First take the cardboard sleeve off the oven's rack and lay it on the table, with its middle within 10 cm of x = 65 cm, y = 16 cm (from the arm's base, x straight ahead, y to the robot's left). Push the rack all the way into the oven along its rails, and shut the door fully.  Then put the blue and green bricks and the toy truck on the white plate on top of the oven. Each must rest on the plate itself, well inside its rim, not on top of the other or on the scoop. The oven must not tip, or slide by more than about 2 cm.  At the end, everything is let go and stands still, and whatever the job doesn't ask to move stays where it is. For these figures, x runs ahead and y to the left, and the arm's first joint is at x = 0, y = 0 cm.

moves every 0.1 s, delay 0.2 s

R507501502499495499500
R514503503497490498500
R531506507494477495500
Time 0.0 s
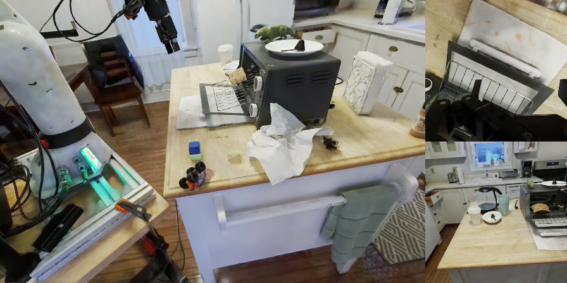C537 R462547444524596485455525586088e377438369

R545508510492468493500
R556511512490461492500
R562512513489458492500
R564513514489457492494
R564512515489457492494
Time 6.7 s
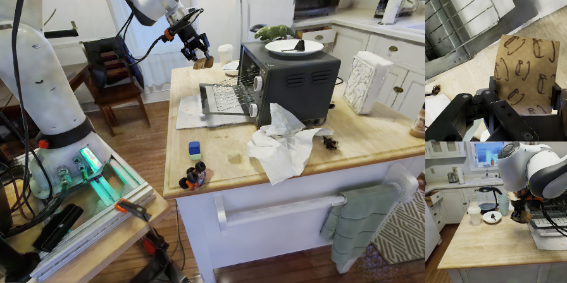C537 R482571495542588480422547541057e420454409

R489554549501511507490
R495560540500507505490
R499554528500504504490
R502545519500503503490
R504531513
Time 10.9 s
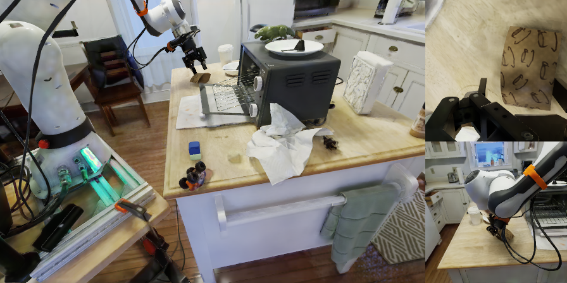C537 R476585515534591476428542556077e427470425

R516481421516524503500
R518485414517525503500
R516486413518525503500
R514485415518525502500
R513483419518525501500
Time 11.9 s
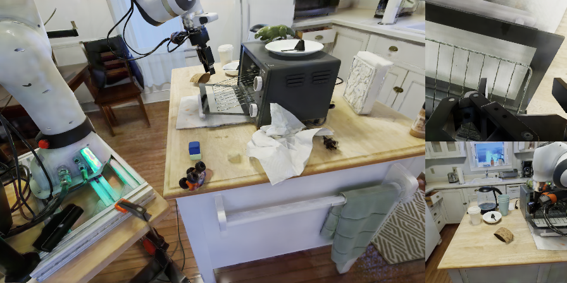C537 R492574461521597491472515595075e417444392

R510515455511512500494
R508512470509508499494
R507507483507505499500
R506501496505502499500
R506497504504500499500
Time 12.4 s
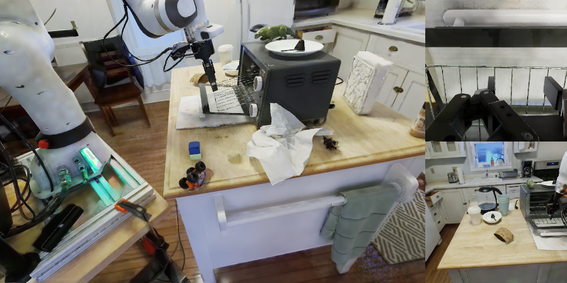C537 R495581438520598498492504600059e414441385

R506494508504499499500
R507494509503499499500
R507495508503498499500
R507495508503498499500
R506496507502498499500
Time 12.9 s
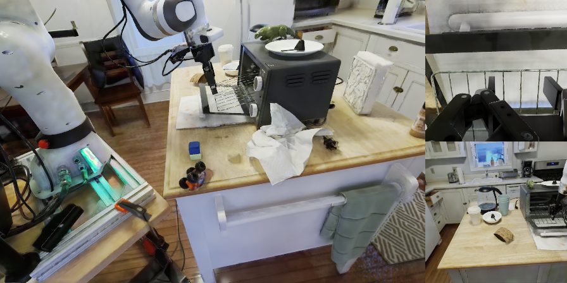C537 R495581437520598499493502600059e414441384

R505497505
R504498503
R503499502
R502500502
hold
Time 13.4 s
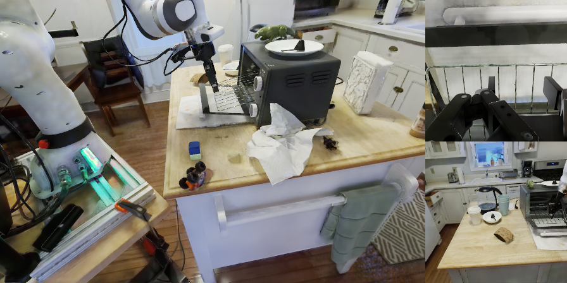C537 R496580438521598501492500600059e414441384

hold
R500502500
R500502500
R500502500
R500502500
R500502500
R500502500
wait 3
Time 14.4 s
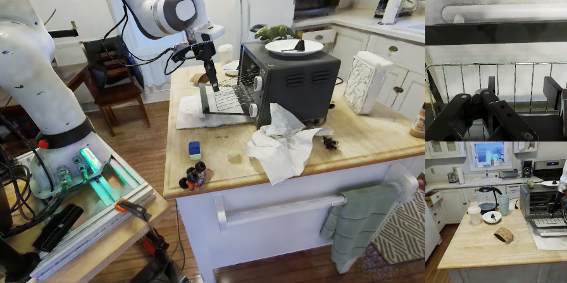C537 R496580439521598502492500600059e414441384

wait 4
R501507499
R503514499500499500500
R503514499
R505516500
R506515501
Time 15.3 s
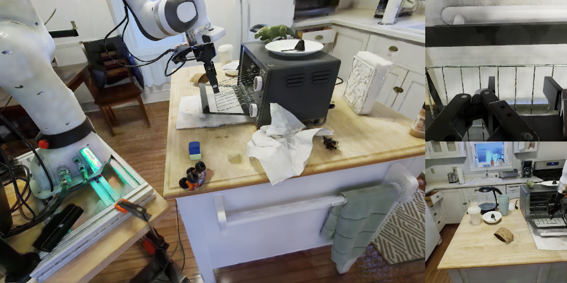C537 R496582438520598501491501600059e415442385

R507513502
R506510501
R506509501
R505508501
R505509501
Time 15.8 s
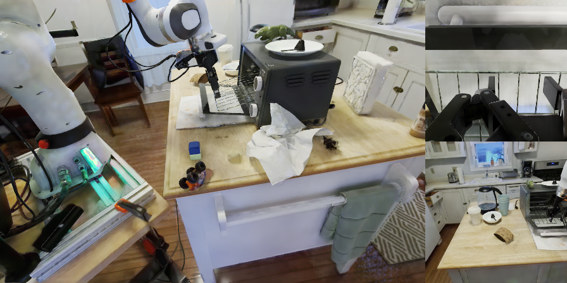C537 R497587438519598501489501599059e420444386

R505510501
R504508502
R503505502
R501504502
R500504501
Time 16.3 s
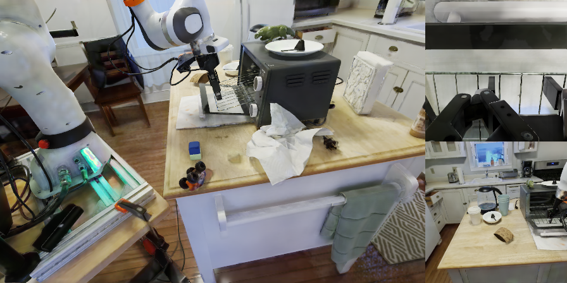C537 R498589438520598501489501599059e422445387

R500504501
R500504501
R499504501
R498504501
R498503501
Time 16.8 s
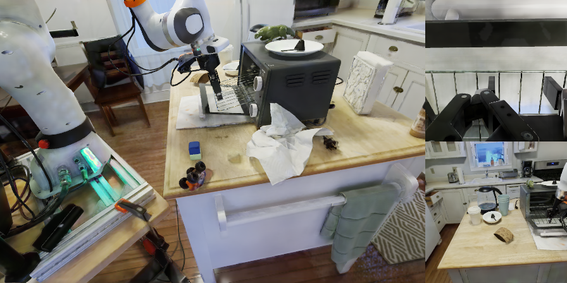C537 R499589439521598502490500600059e423445387

R498503500
R497503500
R497503500500500501460
R497503500500500501460
R497504500500500501460
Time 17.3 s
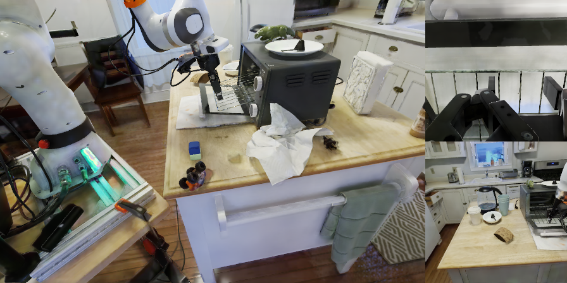C537 R499589439521598502491500600058e422445387

R496505501500500501460
R496505501500500501460
R496505501500500501460
R496505501
R496505501
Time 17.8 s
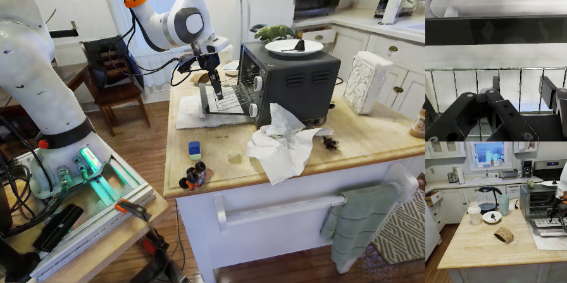C537 R500589439522598502491500600050e422445387

R496505501
R496505501
R497498501
R498490501
R499483501
R501476501
R507473501500499499490
R515471501500498496490
R525473501500498493490
R532476501500498490490
R538478502501498488490
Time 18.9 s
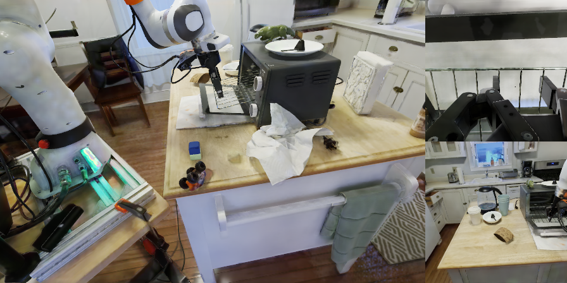C537 R501587440521598502492500600050e422445387

R540482504501499488490
R539486505501500488490
R539488507501500488490
R540489508502500488490
R541488508502500489490
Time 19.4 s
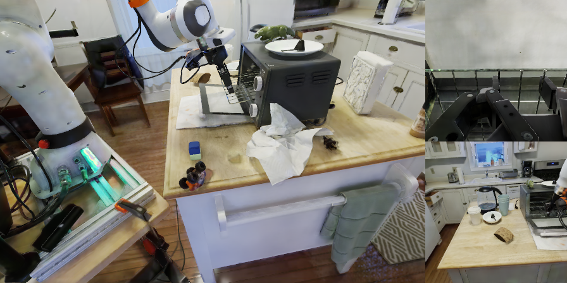C537 R513583440535594503490501600050e424446388

R543489508502500489490
R543490509502500489490
R539491508502501491490
R500500500500500500490
hold
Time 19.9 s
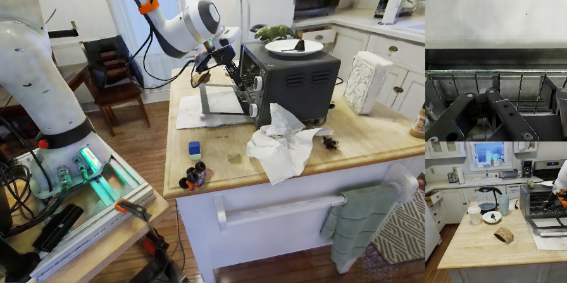C537 R521582440544590504490501599050e427448390

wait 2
R500497502501500499490
R500493503501500498490
R504493504501500497490
R508493504501500496490
R512493505501500496490
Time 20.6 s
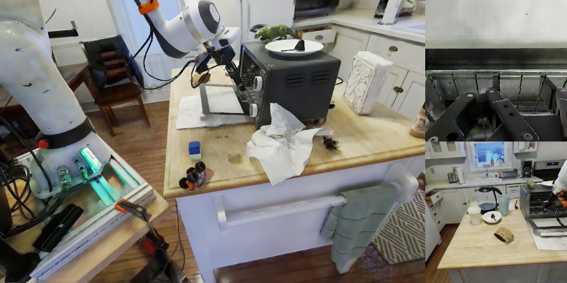C537 R521582440544590504490501599050e427448390

R516493505501500496490
R519493505501500495490
R523493506501500495490
R524493506502500495490
R525493506502500495490
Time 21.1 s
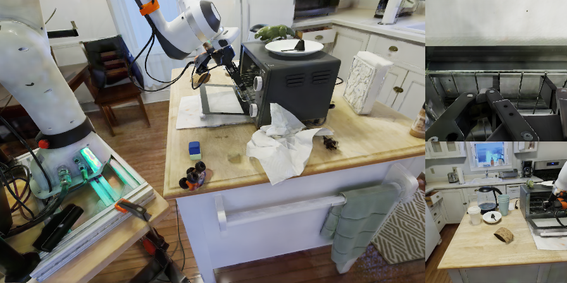C537 R522582440547588504490501599050e428448391

R524493506501500495490
R524493505501500496490
R523494505501500496490
R523494505501500496490
R523494505501500496490
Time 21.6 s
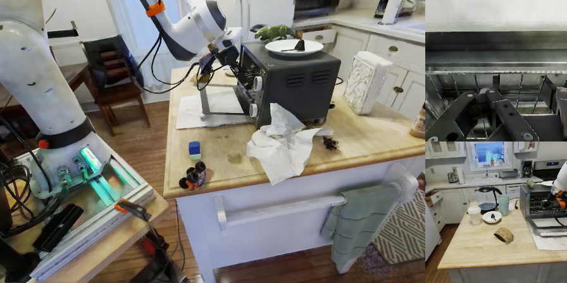C537 R528582441550586504490501599050e430450393

R523494505501500496490
R522494505501500496490
R521494505501500496490
R519495504501500497490
R518495504
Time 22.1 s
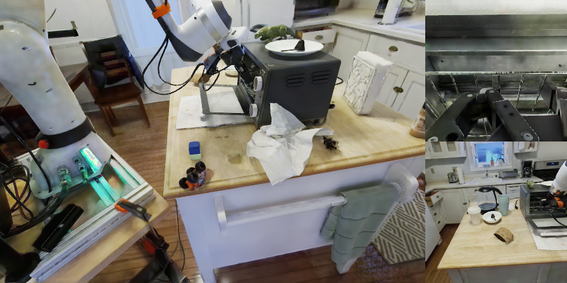C537 R533581442553585505490500599050e432452394

R518495504500500497490
R517495503
R515495503
R512495502
R511495502
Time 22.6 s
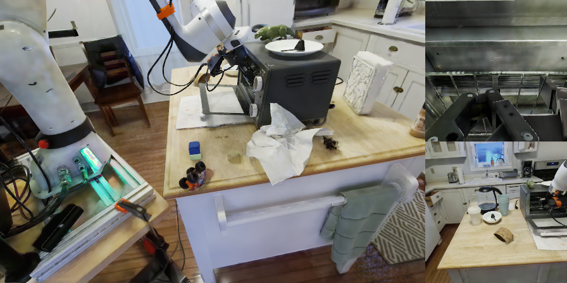C537 R536581442554584505490500600050e433453395

R511495502
R511495502
R511495502
R511495502
R511495502
R507497501500500498514
R503500500500500498508
R503500500500500498508
R504498501
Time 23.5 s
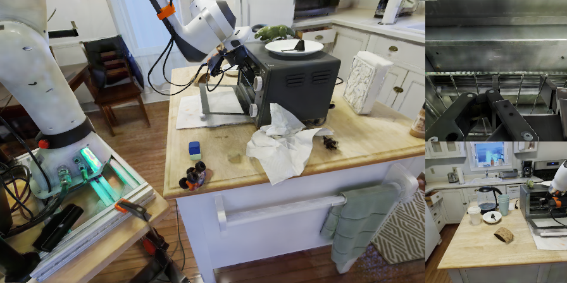C537 R536582442554584505490500600053e433453395

R505490501
R505484501
R502477501
R498472500
R491462499
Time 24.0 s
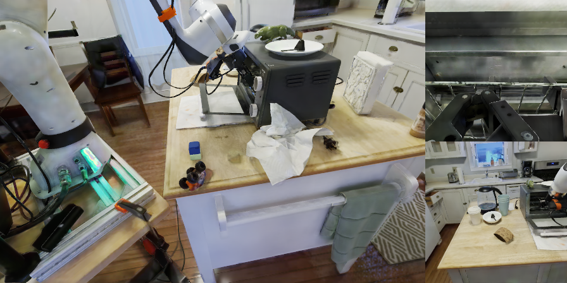C537 R534584442554584505490501599058e433453396

R484455497
R466455499498501499500
R451458502495502500500
R432465509492503502500
R420472512490504503500
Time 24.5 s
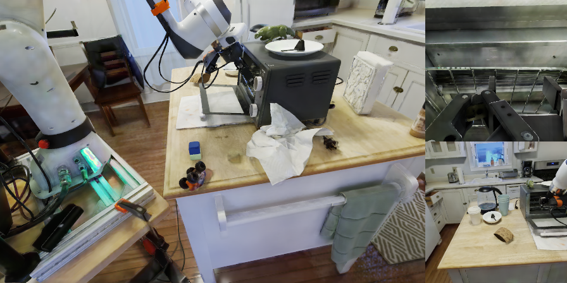C537 R531577444555584506491499600058e428450394

R414479514489505503500
R413484514488505503500
R417489516490505502477
R421494520492505502477
R425497523493505502461
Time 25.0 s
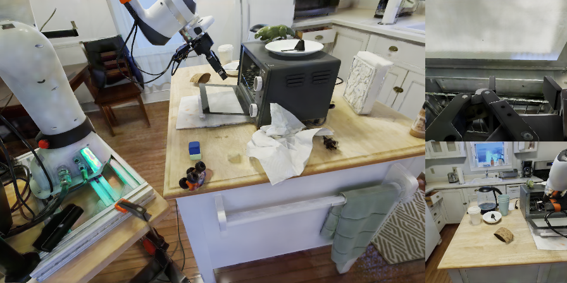C537 R503574453551586494495510599057e414443392

R427500525493505501471
R436504524494505501465
R444508523495505501474
R470520516496504501484
R494530510497504500494
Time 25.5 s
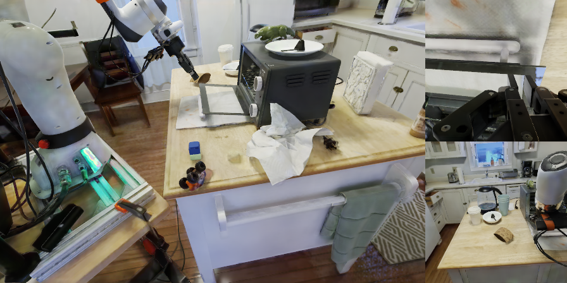C537 R471578466548586485498518598005e408443396

R512535505497503500500
R522535504498502499500
R522526505
R519517506
R514505506
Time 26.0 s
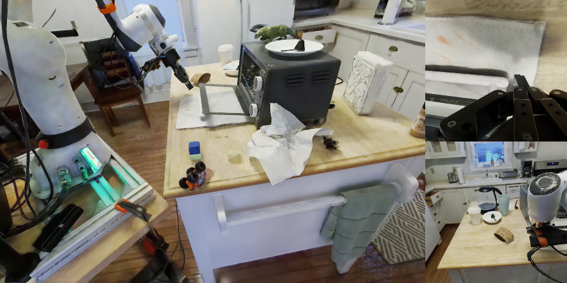C537 R469592467547586481501521598000e411447405

R510497506
R508492505
R507490504
R507490503
R506491503
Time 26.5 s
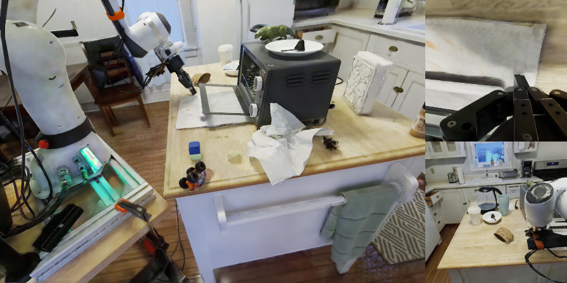C537 R471595468547586480501522598000e415450409

R505491502
R503493500
R501494499
R499495499
R498497499
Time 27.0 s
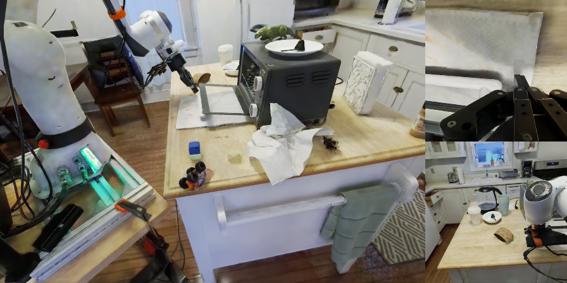C537 R473594469548586481502520598000e415450408

R497499498
R497500497
R498500496
R499500497
hold
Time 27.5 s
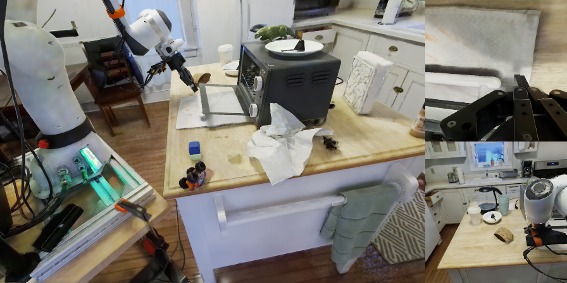C537 R473593469548586482502520598000e415450408

hold
hold
hold
hold
R498480500
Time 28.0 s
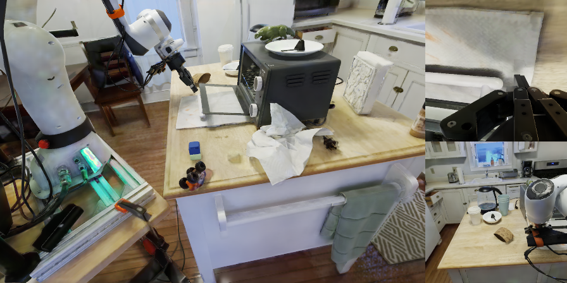C537 R473593469548586482501520598000e414449407

R495461499
R502450492
R510446483
R521463474
R529483468
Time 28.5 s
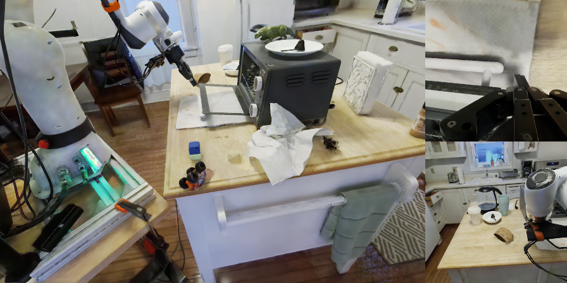C537 R474584469548586482500520598000e412446403

R534499466
R526507476
R529509480
R531509482
R537510480
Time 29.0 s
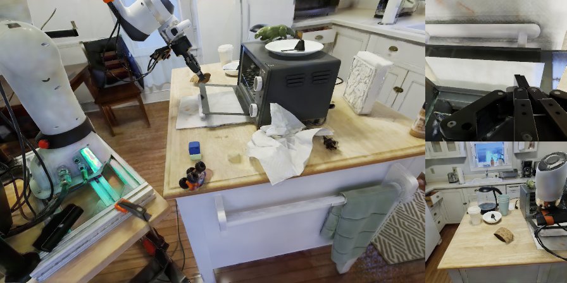C537 R485577457548585480502521598000e410443394

R530510485
R532511484
R534512484
R539512482
R534511487
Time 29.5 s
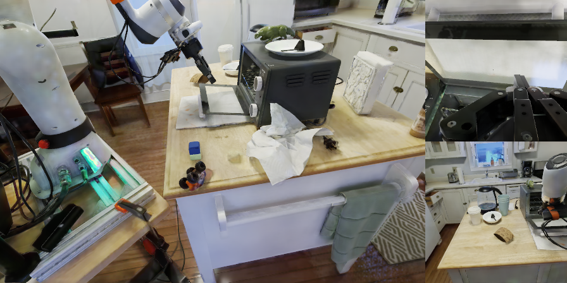C537 R496578449548585481502521598000e413443393

R538512489
R541512490
R536512494
R541513499
R541514504
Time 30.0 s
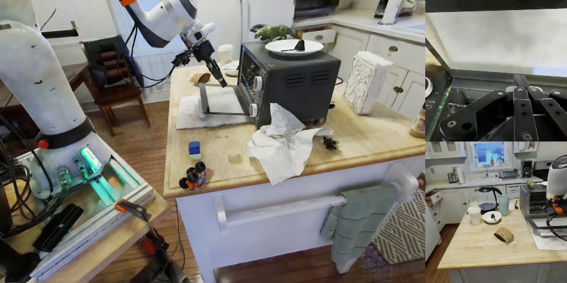C537 R506579441548586481502521598000e417444392

R538514508
R536514509
R532513510
R526511509
R523510508
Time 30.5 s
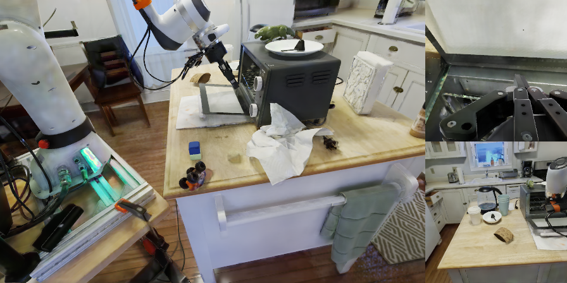C537 R517581440548586481501521598000e423447394

R521509508
R520509507
R516509507
R515509507
R515509507
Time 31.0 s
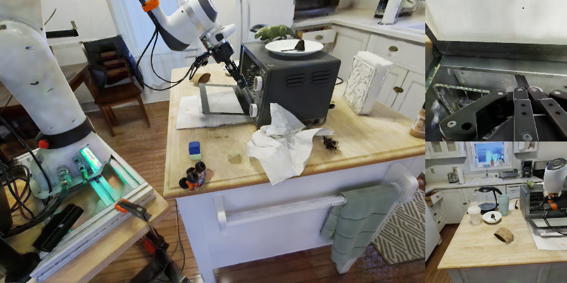C537 R523582441549585481501521598000e427450396

R516508507
R517508507
R515508506
R512508506
R510508506
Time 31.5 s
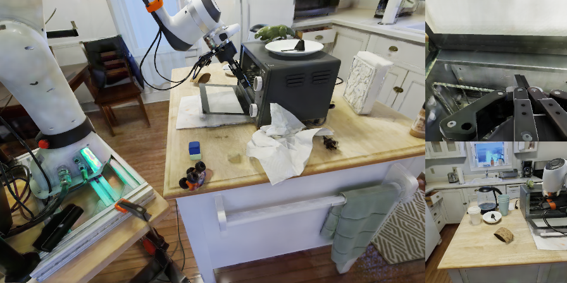C537 R526582441548585481501521598000e428451397

R510507506
R509506505
R507504504
R504502503
R503499502
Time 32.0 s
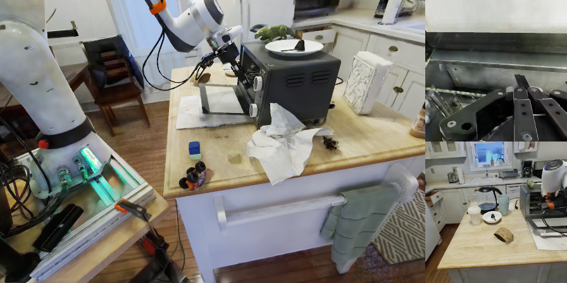C537 R528584442547586481501521598000e430452398

R502497501
R501496501
R501496501
R492493501
R484490502
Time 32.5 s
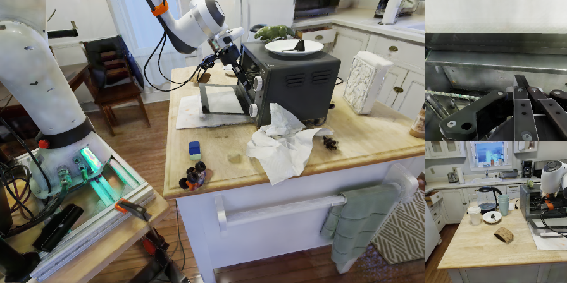C537 R528585443547586481501521598000e431453399

R466484503
R449480503
R433480505
R422482506499503500500
R414487512499503501500
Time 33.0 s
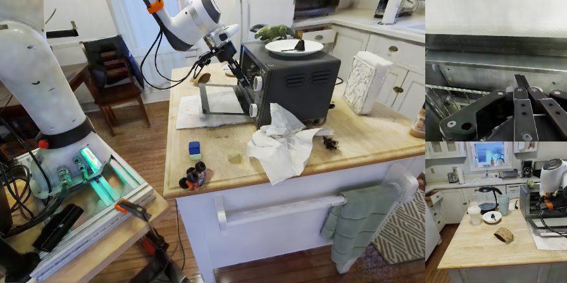C537 R522581447548586484498519598000e426450398

R411491516498504501500
R411494519498504500500
R412495519498504500500
R414495519499504499500
R417495518499504499500
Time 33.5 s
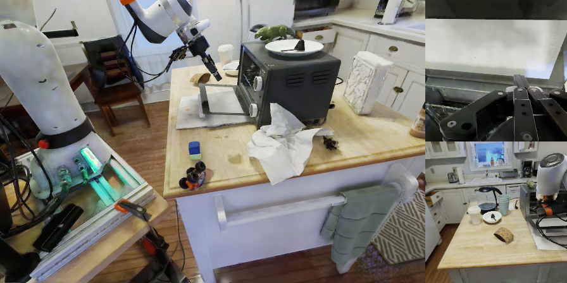C537 R494578459548587484498519598000e414445397

R429501514498504499500
R440508510498504499500
R466522501498504499500
R487535495498504499500
R503543490498504499500
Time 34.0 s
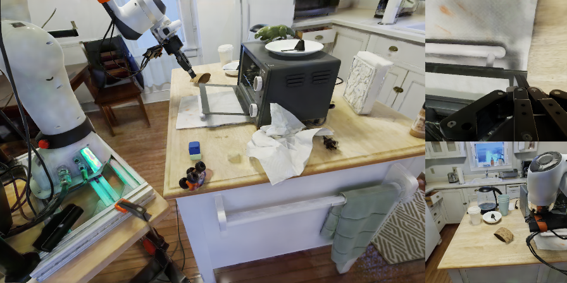C537 R470578471547587485498519598000e409444399

R511545492498503498500
R511538495
R508529497
R503518498
R500510498
